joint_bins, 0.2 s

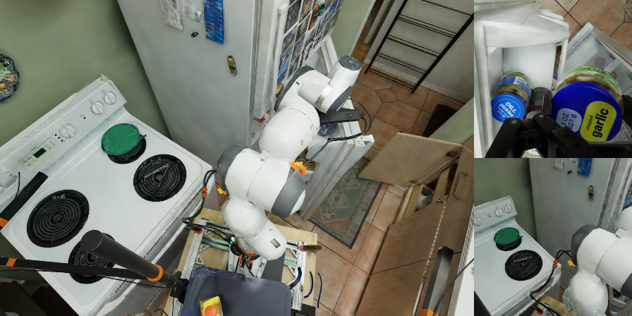R joints -30 -12 8 -121 8 116 -45, 497 -171 287, 13 3 -99, -34 94 -2, 73. Camera -249 -5 1138, 50 12 -86, 24 -97 0

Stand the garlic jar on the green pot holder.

132 112 126 114 136 128 114 95
